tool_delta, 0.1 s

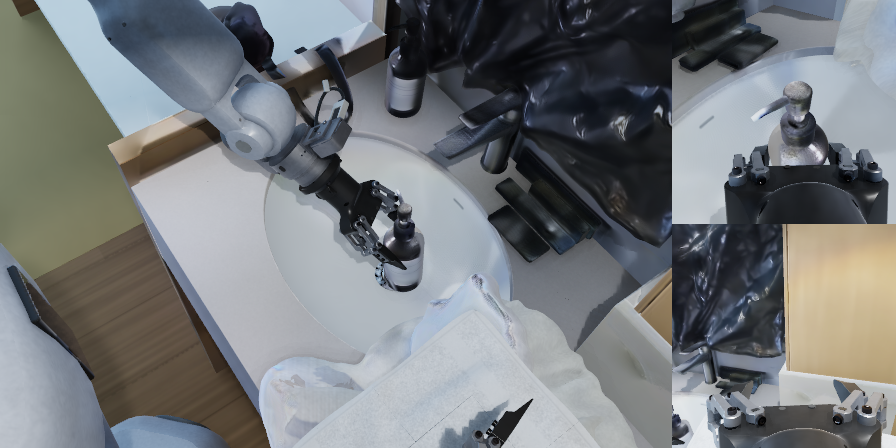R 195 541 131, 62 30 73, 76 1 -65, 90. L 106 853 483, 71 64 -31, -36 -6 -93, 60. Camera 821, 0 85 53, 100 0 0

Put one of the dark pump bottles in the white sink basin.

L494500506500501500459
